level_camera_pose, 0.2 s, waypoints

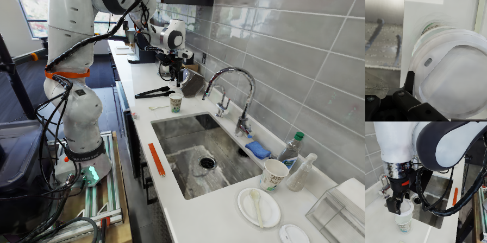R -19 431 1034, 0 100 3, -45 -2 89, 78. Camera 628, 3 56 83, 100 -6 0
R495608509500600503455498589078

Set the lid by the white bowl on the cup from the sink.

R497608513500600499454500589055
